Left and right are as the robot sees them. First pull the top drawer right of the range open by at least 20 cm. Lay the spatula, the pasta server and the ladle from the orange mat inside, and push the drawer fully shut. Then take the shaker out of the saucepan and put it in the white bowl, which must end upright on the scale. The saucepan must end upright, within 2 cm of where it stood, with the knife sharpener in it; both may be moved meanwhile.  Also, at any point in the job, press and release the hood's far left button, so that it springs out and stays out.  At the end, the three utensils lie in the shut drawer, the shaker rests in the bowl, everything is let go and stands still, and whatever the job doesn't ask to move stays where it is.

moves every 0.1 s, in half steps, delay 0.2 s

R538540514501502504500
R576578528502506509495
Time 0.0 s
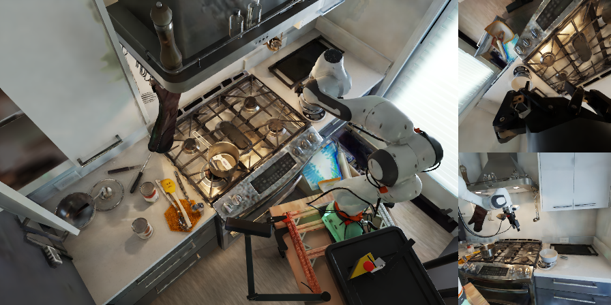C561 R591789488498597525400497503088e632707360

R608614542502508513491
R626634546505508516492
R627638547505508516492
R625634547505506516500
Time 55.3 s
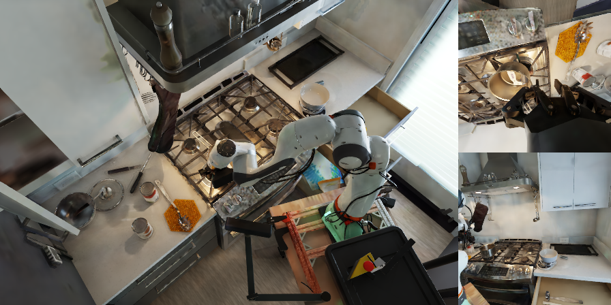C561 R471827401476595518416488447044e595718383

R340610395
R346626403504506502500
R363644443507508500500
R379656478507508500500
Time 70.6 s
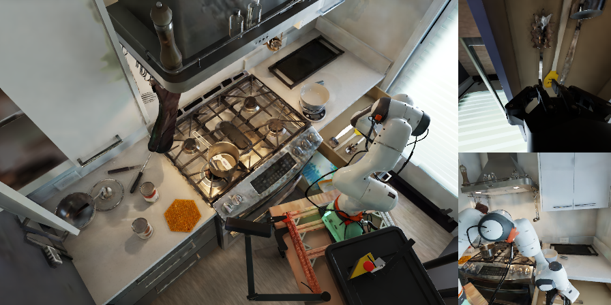C561 R710897507508596525436486576030e671750430

R545452389511492534491
R553484386513492538491
R567496378519490543491
R581514380523492545484
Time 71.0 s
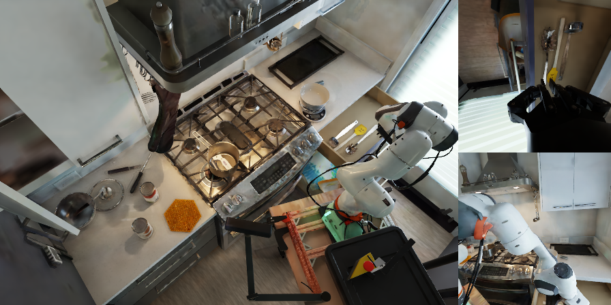C561 R720882492492595529437473573017e683737408

R584534392527494547491
R560572440529496543493
R534604485531498535500
R501620532529498529500
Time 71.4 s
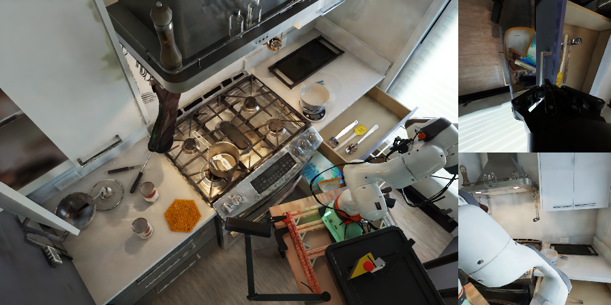C561 R733884469473590535441456568000e696741390

R479624558529498526500
R464590576522500519500
R460556584515500514500
R460522584509502508500
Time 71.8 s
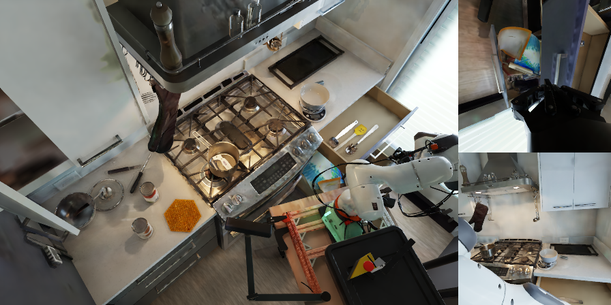C561 R734901467462581544447442561000e708756383

R460504584505502504500
R446498595
R429498605
R404496626
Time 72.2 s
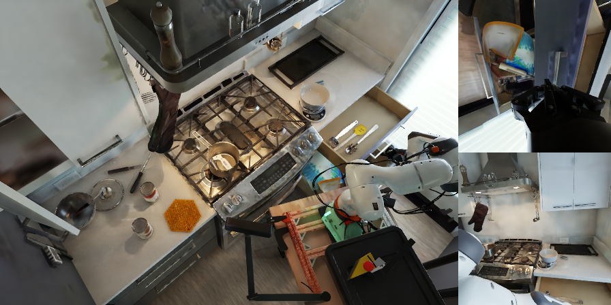C561 R728906476458578547448437558000e710765386

R385492643502504506500
R373490651502504506500
R370488654502504509500
R372486650502504509500
